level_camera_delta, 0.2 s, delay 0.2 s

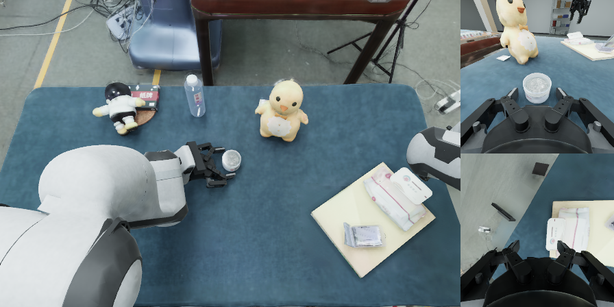R 572 722 271, 23 97 2, -80 20 -57, 85. L -7 832 326, 82 47 32, 37 0 -93, 85. Camera 851, 0 92 39, 100 0 0

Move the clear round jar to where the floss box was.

R475488492500500500501 L499500500500500500460
